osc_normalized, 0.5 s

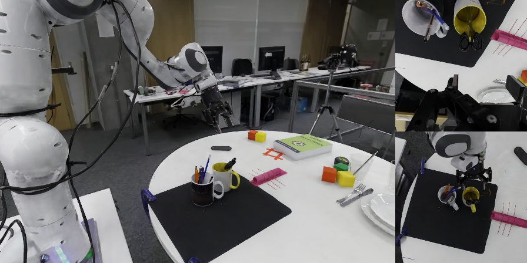R 595 79 266, 20 -43 -88, 94 35 4, 75. Camera 125 -579 576, 44 82 -37, 88 -48 -3

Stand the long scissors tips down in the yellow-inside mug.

[-0.001, -0.002, -0.007, -0.003, 0.003, -0.010, -0.74]
